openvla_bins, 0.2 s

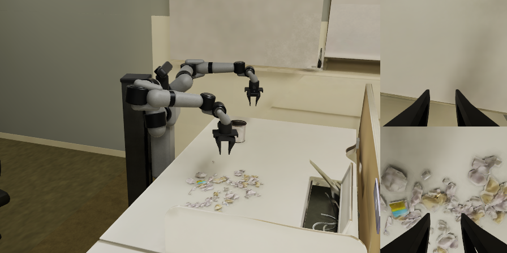R 146 107 1764, 0 94 35, 100 -2 4, 34. L 358 -128 2372, 0 94 34, -99 -4 12, 28. Base. Camera 823, 0 -94 -34

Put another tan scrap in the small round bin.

118 150 92 128 141 134 98 128 128 128 128 128 128 80 128 128 128
